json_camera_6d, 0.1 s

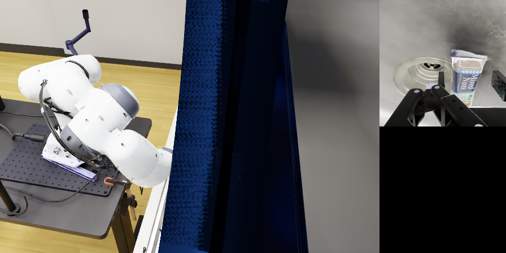R 140 413 1245, 36 54 76, -54 -55 64, 64. Camera 1223, 0 -74 -68
{"arm": {"position": [0.140, 0.413, 1.245], "rotation": [-0.764, 0.638, -0.096, -0.537, -0.546, 0.643], "gripper": 0.064}}

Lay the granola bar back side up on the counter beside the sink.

{"arm": {"position": [0.140, 0.413, 1.245], "rotation": [-0.764, 0.638, -0.096, -0.537, -0.546, 0.643], "gripper": 0.024}}
